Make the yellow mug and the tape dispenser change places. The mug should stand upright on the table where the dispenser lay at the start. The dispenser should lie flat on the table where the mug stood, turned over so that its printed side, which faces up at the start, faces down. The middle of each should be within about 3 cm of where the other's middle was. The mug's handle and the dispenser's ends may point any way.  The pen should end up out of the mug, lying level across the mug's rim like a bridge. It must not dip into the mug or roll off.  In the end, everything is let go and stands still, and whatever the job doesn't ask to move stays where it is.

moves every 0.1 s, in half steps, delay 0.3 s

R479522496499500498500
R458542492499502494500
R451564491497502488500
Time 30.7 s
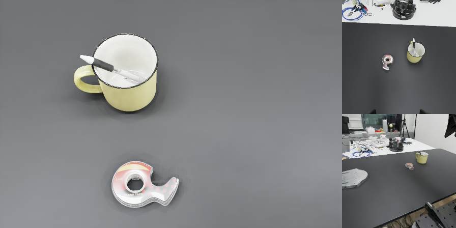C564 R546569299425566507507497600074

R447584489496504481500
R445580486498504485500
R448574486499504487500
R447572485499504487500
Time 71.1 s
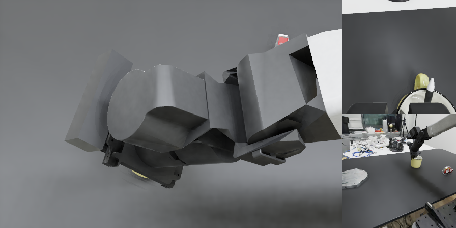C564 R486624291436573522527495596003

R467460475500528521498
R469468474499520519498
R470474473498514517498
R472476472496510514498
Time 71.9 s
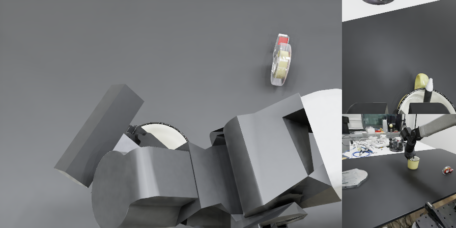C564 R485624285440570538548494587003

R478502474494500510497
R478502474493500508497
R482502473493500508497
R485502474494500506497
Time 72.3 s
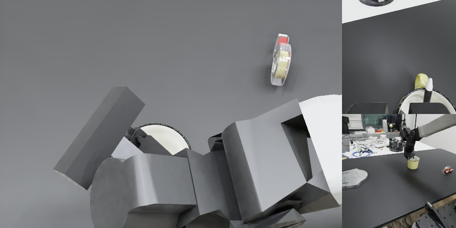C564 R485624285440569540551494586003

R486502476494500506497
R486504476494500506497
R486502476494500506497
R486502476494500506497
R489502481493498504497
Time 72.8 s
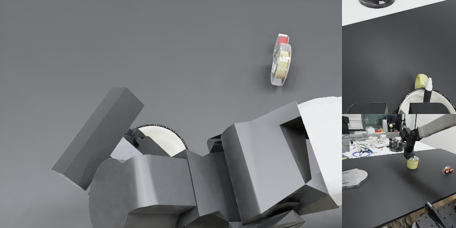C564 R484624284439568540551495586004

R492502486495498503497
R497502490
R498502492
R498502492
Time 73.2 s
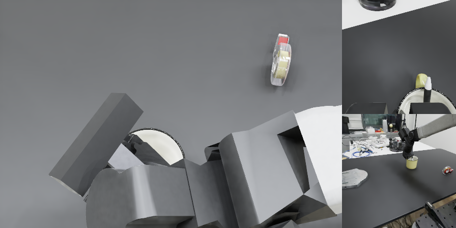C564 R482624283438567541552497585004

R498502492
R499502494
R501502495
R502502496
R502502496
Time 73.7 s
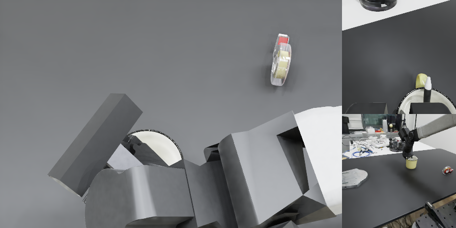C564 R482624282437567540552498586004

R503502498
hold
R503502498
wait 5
R502502499501500497537
R502502499499500498537
R501500502502500499529
R501494513504502500507
R500490523507504500500
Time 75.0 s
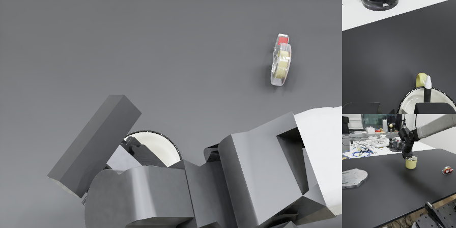C564 R482625281437568537551499586022

R500490523507504500500
R499490522505504501500
R500490521504504500500
R500492516
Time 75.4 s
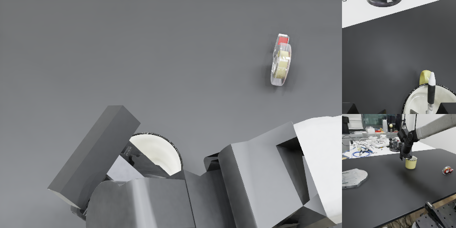C564 R482626278437569535549500587040

R498478513504502502500
R494462510501502506500
R493450508501502509500
R493438508500502512500
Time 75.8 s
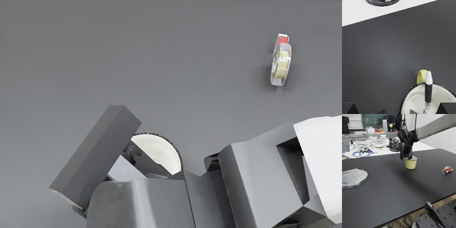C564 R483626279438569537550499587040

R493422508499502514500
R493408508498502517500
R495394507498502520500
R495388507498502520500
R519404512498504513487
R540426516499508505487
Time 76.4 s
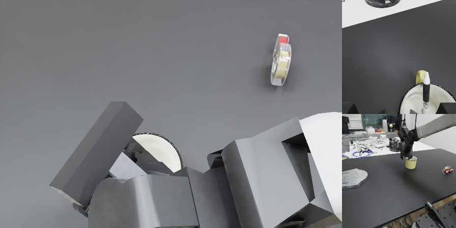C564 R483623279437568537550499587040

R537444516499508503500
R534458515499508503500
R533464513498508504500
R535464512498508504500
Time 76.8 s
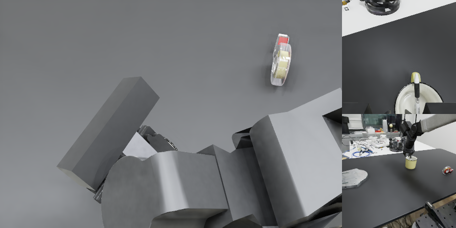C564 R486616280436567537550500587023

R528458509498510504500
R521454509497508506500
R516452507498508508500
R516454507498508508500
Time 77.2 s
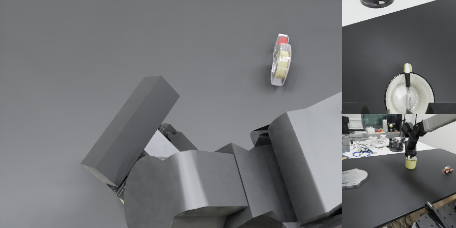C564 R492617282440571538552497586027

R516456507498508508500
R517458506498506508500
R515458505498506508500
R506456503496506509500
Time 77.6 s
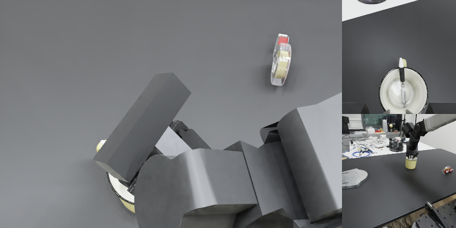C564 R496617282443572540553496585027

R501454502497504511500
R499454503497504511500
R499452503497504511500
R498452501497504511500
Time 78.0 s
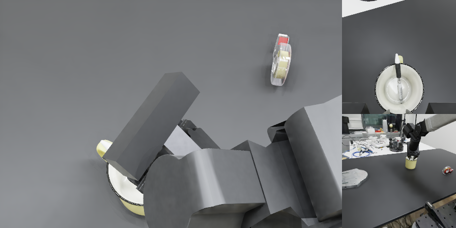C564 R498618283444573540554495584027

R497458502497504511500
R498474501500502507500
R501494502
R501508502
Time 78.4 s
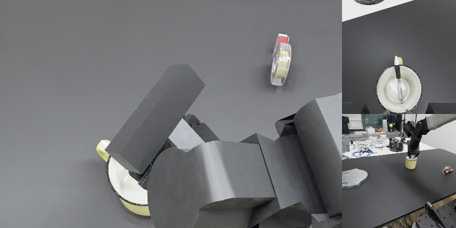C564 R498614283443571540555497584027

R500510500
R500508500
R498506501
R500506500
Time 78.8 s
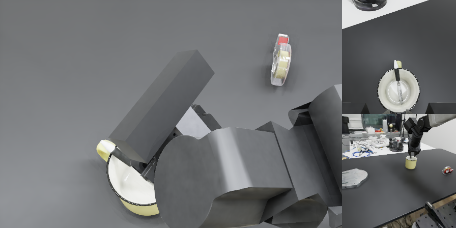C564 R498611283441570541556498583027

R500506500
R500504500
R500504500
R500506500
R497508506504492495500
R494510513509484492500
R484516521511482491500
R478524526511482491500
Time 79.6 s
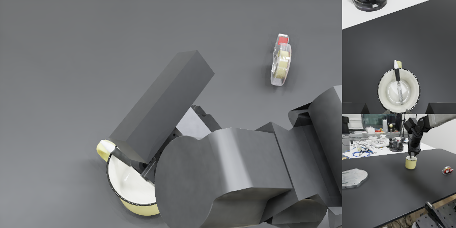C564 R498611283441570540556499583027

R467530526507486492500
R462532522505488493500
R456524516501490495500
R466510508499492498500
